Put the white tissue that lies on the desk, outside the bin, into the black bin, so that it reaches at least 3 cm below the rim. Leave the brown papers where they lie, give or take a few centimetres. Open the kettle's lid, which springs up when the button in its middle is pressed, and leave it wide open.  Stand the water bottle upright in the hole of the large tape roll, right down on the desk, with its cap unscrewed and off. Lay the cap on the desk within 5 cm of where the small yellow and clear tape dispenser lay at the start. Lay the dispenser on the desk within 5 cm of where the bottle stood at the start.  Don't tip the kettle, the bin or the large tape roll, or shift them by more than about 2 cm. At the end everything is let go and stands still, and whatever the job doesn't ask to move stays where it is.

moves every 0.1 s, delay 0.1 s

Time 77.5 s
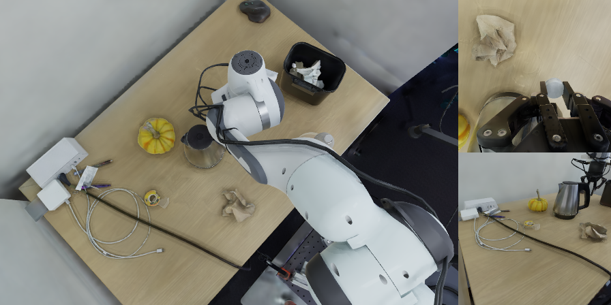C578 R509744330502600499592498461027e554625234

R491535510501498502490
R493534509501498503490
R494533509501498503490
R495530508501498503490
R496526508
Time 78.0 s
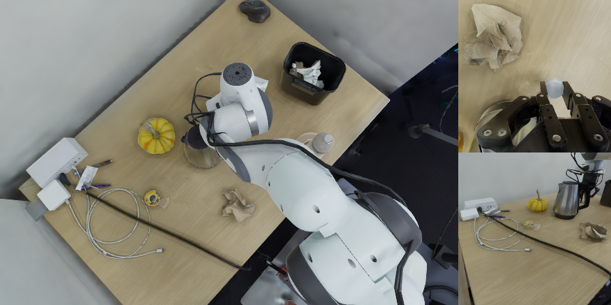C578 R505756330503600500593497463027e548631237

R497521508501499503490
R498516508501500503490
R499513509501500503490
R500510509501500503490
R501510509501500503490
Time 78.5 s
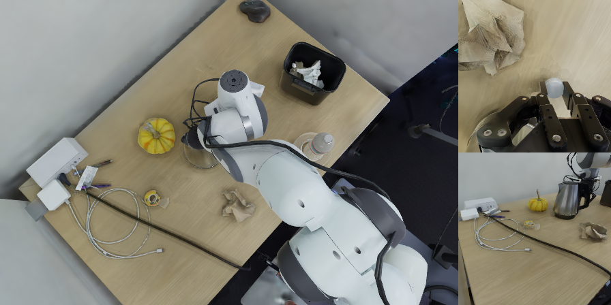C578 R504763329503600500593497463027e545634239

R501510509501500503490
R501511509501499503490
R501508509500499503490
R502506508500499503490
R502503509501500503490
